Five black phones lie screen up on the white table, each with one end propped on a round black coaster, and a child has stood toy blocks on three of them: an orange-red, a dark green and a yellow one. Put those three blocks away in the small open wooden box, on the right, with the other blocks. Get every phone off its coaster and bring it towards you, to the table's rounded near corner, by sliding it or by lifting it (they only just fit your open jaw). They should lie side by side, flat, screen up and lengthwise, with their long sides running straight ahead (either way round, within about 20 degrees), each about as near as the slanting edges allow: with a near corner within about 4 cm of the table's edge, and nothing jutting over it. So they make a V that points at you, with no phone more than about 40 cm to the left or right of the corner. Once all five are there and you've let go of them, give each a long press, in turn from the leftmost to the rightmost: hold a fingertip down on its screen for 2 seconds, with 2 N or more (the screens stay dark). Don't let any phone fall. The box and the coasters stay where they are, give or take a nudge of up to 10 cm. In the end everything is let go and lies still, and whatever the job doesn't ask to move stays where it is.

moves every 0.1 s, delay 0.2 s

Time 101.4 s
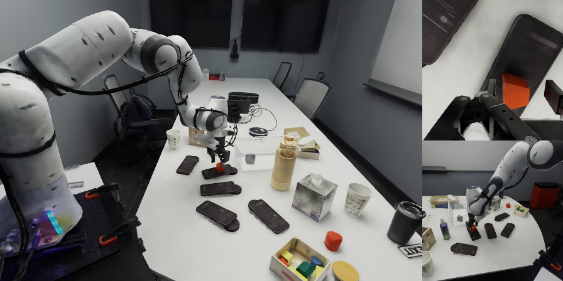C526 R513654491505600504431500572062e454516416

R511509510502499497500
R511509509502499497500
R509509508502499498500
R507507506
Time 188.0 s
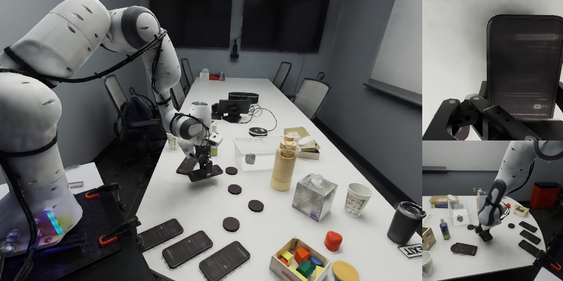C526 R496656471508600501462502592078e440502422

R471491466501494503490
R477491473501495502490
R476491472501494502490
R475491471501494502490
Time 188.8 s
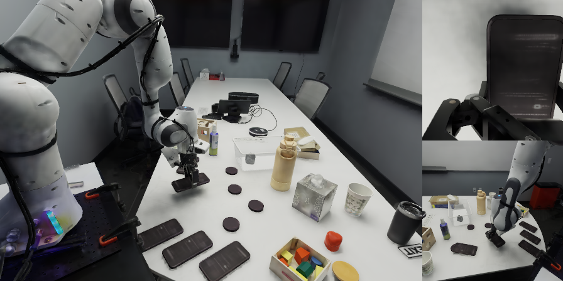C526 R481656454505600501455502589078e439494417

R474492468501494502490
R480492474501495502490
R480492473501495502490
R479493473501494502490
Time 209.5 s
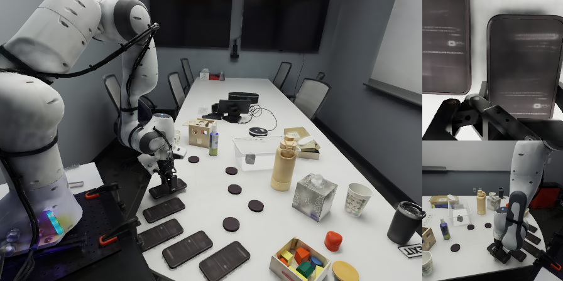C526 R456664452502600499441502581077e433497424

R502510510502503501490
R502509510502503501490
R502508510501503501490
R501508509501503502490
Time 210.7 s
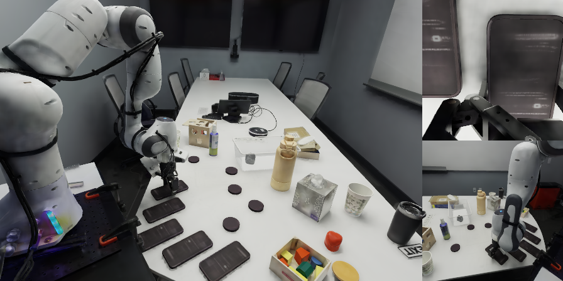C526 R457668455501600500443500582077e435501425

R499498499
R499498499
R499498499
R499498498
R499498498
R499498499
R499498499
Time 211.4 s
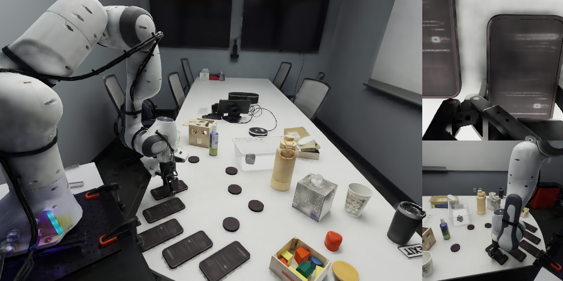C526 R457668455500600500444500583077e435501425

R500498499
R500498499
R500498499
R500498499
R500497499500500499514
R500497499500500499511
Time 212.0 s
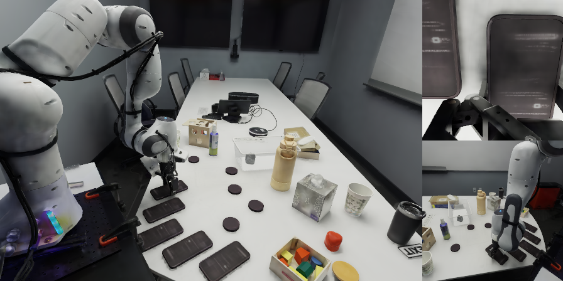C526 R457668455500600500444500583077e435501424

R500496499500500499511
R501497499500500499506
R501493498
R502490497
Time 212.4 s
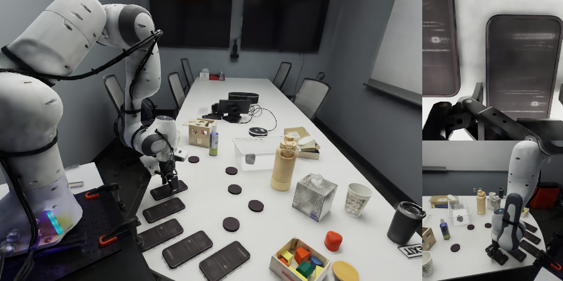C526 R456667456500600500443500582089e435500424

R501486497498500502500
R501482496496500504500
R501483497495500506500
R502484497496500506500
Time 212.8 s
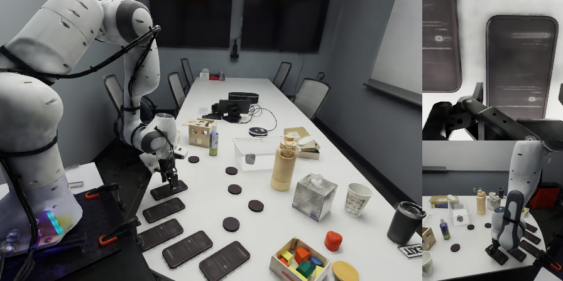C526 R456664456499600499443500582088e434497423

R503491498497500504500
R504497498499500503500
R503502498
R503505498
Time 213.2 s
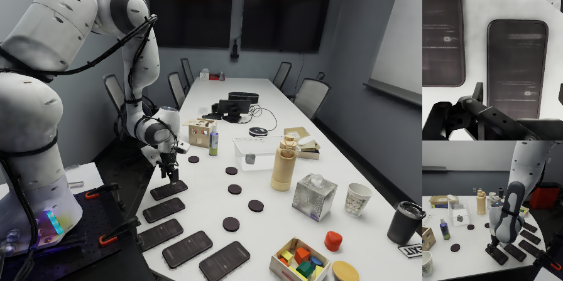C526 R456659455495600495443501582088e433492420

R502506499
R501505499
R501505500
R501505501
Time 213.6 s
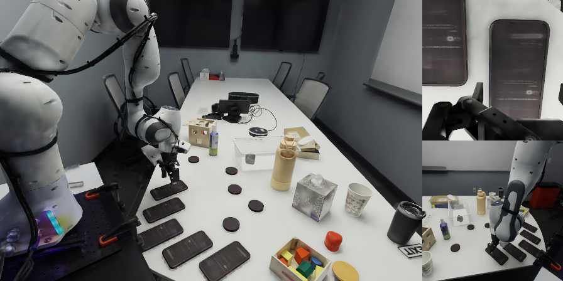C526 R456658455494600495443501582088e433492420

R501505501
R501505501
R501504502
R502503503
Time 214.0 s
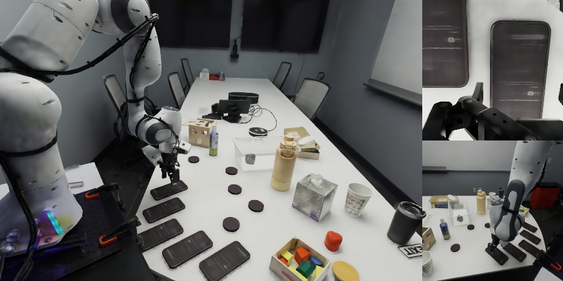C526 R456658454493600495443500582088e434492419

R502502503
R502501503
R502501502
R501500501
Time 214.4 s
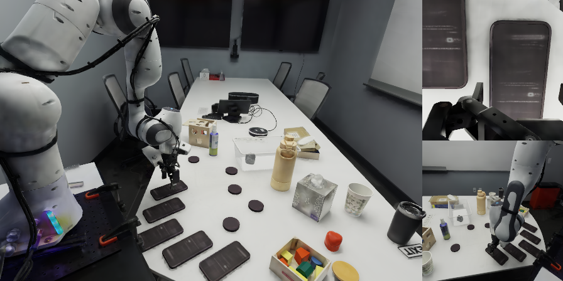C526 R456659455493600495443500582088e435493419

hold
hold
hold
R501500499500500499460
R501501500500501499460
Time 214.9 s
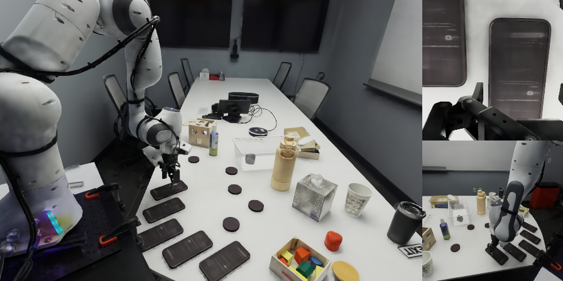C526 R457660455493600495443500582088e435493420

R501502500500501499460
R502503500500501499460
R502504501500501499460
R503504502500501499460
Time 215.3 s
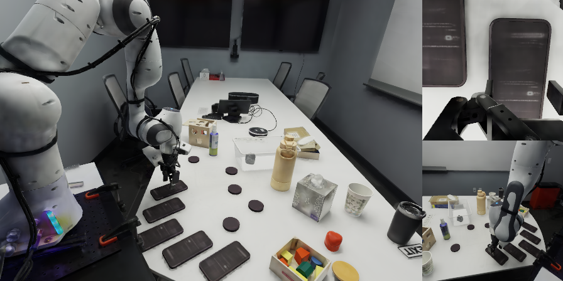C526 R457660455493600495443500582067e435493420

R504504502500501499460
R504504502500501499462
R504504502500501499471
R504504502500501499480
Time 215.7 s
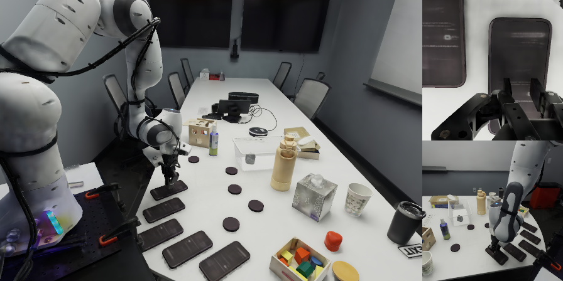C526 R457660455493600495443500582025e435494420

R504504501500501499490
R504504501
R503505501
R503506501
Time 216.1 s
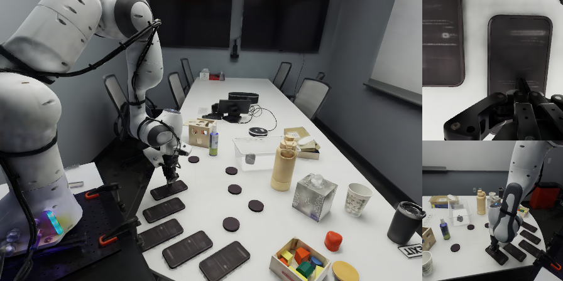C526 R457661456493600495443500582000e435495420

R503507500
R503508500
R503508500
R503508501
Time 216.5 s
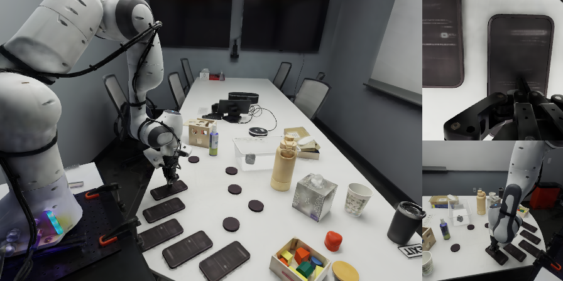C526 R457663456493600495443500582000e436496421

R504508501
R504509501
R504509501
R504509501
R504509501
R504509501
R504509501
R504509501
R504509501
R504509501
R504509501
R504509501
R504509501
R504509501
R504509501
R504509501
R504509501
R504509501
R504509501
R504509501
R504509501
R504509501
R504509501
R504509501
R504509501
R504509501
R504509501
R504509501
R504509501
R504509501
R504509501
R504509501
R504509501
R504509501
R504503501
R504496501
R504487498
R503478494
R503475480
R501473465
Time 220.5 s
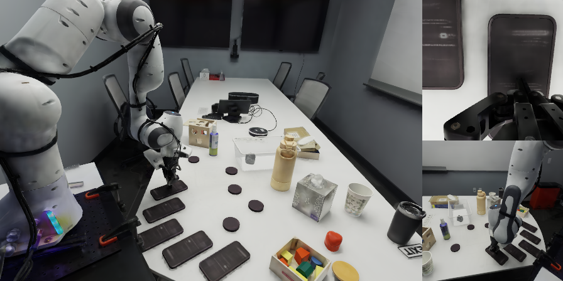C526 R457664456493600495443500582000e436497421

R499477451
R498481444
R497485442
R496489444
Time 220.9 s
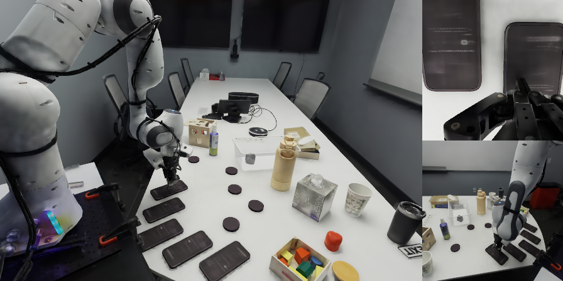C526 R459660448493600495444501583000e437493418

R495491449
R494493457
R494497467
R495501476
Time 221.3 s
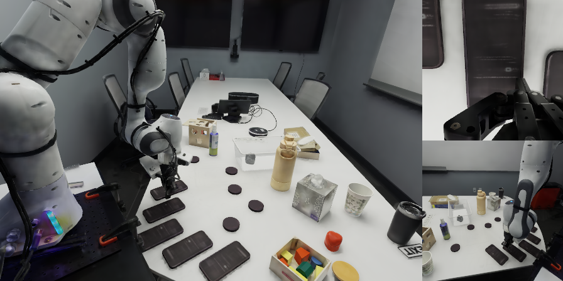C526 R459660433493600494444501583000e441490412

R496504483
R496503489
R496505494
R497507496
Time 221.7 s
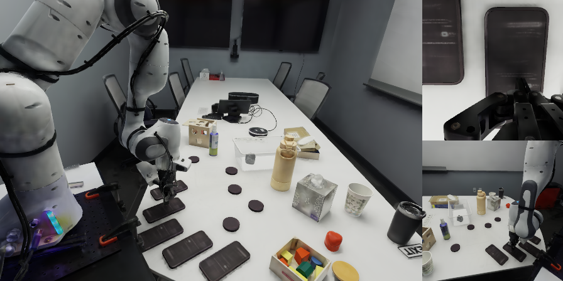C526 R459661425493600494444501583000e444491410

R498505498
R499505498
R500505499
R501506500
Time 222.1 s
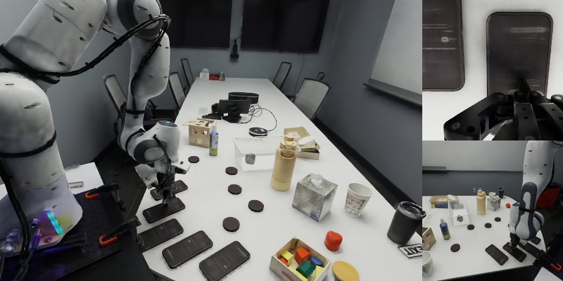C526 R458662424493600494444501583000e445492410

R502507500
R502508500
R502509500
R502509500
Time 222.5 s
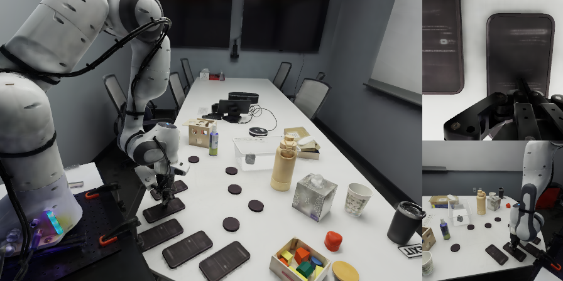C526 R457664424493600494444501583000e446494411

R502509500
R502509500
R502509500
R502509500
R502509500
R502509500
R502509500
R502509500
R502509500
R502509500
R502509500
R502509500
R502509500
R502509500
R502509500
R502509500
R502509500
R502509500
R502509500
R502509500
R502509500
R502509500
R502509500
R502509500
R502509500
R502509500
R502509500
R502509500
R502509500
R502509500
R502509500
R502501500
R502494500
R503485495
R503476490
R504474476
R504474461
R503477457
R504482452
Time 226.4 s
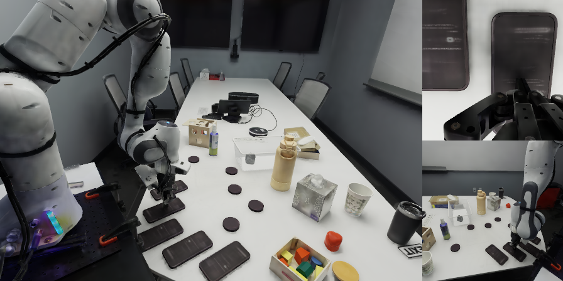C526 R459661422493600495444500583000e446492408

R504487450
R503490450
R501491461
R501496466
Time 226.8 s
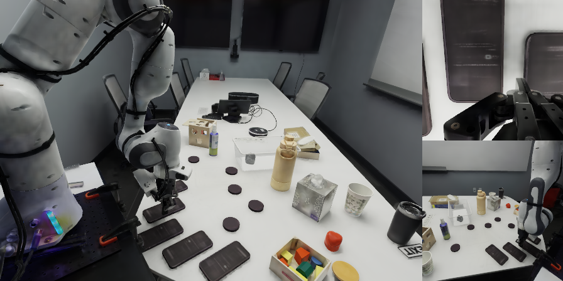C526 R460659411493600495444500583000e450489402

R501499472
R501503475
R500503480
R500507486
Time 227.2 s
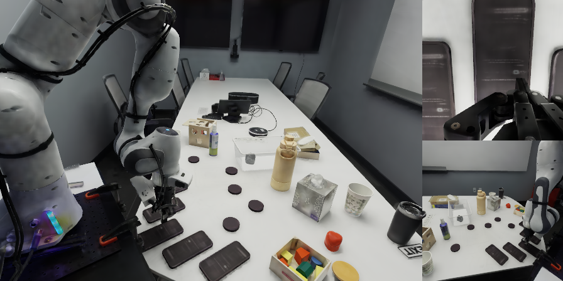C526 R461659400493600495444500583000e454489396

R499509490
R500509493
R501509495
R503509496
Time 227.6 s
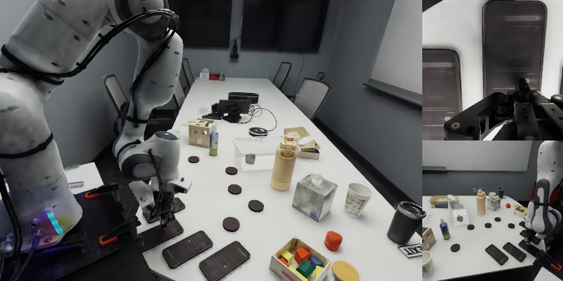C526 R461661396493600495444500583000e456491394

R504509496
R504509496
R504509496
R500500500500500500500
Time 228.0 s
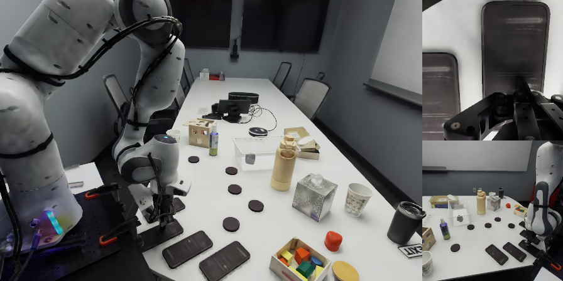C526 R460663396492600495444500583000e458494395

hold
R500499500
R500498500
R500497499
R500496499
R499495499
R499495499
R499497499
R499498499
R499499499
R499501499
R500502499
R500504499
R500504499
R500504499
R500504499
R500504499
R500504499
R500504499
R500504499
R500504499
R500504499
R500504499
R500504499
R500504499
R500504499
R500504499
R500504499
R500504499
R500504499
R500504499
R500504499
R500504499
R500504499
R500504499
R500504499
R500504499
R500504499
R500504499
R500504499
R500504499
R500504499
R500504499
R500497499
R500491499
R502482497
R505473495
R516470487
R524469478
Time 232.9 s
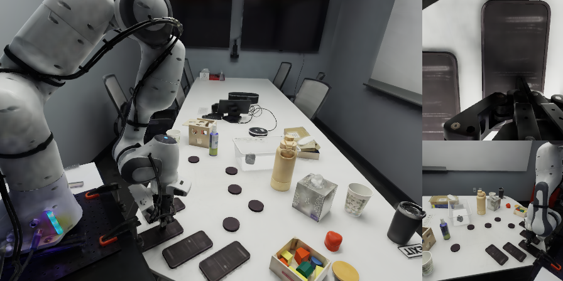C526 R461663396493600495444500583000e458494395

R533475470
R537481466
R539486466
R539493469
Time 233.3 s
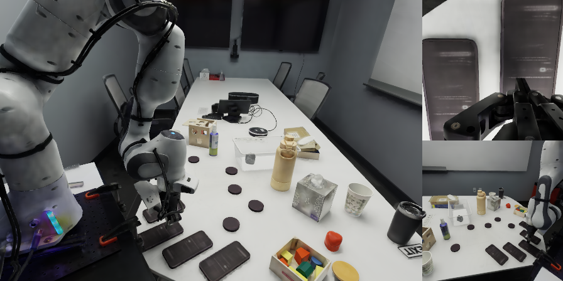C526 R468658392493600496444500583000e457488389

R536497473
R531499477
R523506483
R516511487
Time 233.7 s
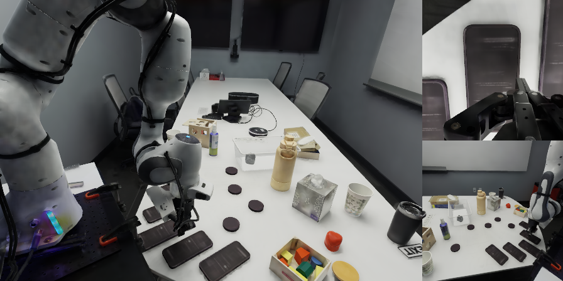C526 R479656384493600496444500583000e458487381

R510515490499499500500
R505513493
R503511495
R503510497
